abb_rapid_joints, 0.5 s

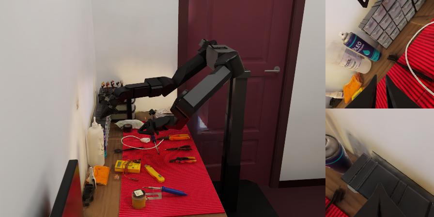R joints -56 -9 29 -37 -9 12 44, 691 52 186, 65 31 -70, 58 -79 19, 0. L joints 65 -40 -124 103 37 58 -17, 476 168 139, 89 -24 -38, -44 -62 -65, 13. Camera 514 1786 862, -9 -93 -34, -99 10 0
T_ROB_R: MoveAbsJ [-56.3,-8.8,29.2,-36.8,-8.9,11.6,44.3], vmax, fine, tool0;
T_ROB_R: g_MoveTo 0.0;
T_ROB_L: MoveAbsJ [64.8,-40.0,-123.6,102.9,36.9,58.3,-16.9], vmax, fine, tool0;
T_ROB_L: g_MoveTo 13.4;

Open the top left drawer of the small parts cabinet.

T_ROB_R: MoveAbsJ [-56.4,-7.7,32.8,-37.1,-12.4,10.3,43.5], vmax, fine, tool0;
T_ROB_L: MoveAbsJ [67.2,-20.7,-132.5,75.4,6.8,58.9,-48.8], vmax, fine, tool0;
T_ROB_L: g_MoveTo 13.9;
